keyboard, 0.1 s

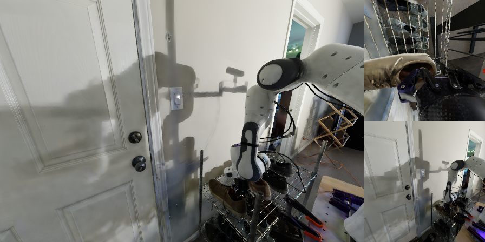R 331 637 496, 10 97 -22, 39 -24 -89, 47. Camera 476, -1 26 96, 100 4 0

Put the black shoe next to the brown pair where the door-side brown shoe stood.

> r8 w2 x1
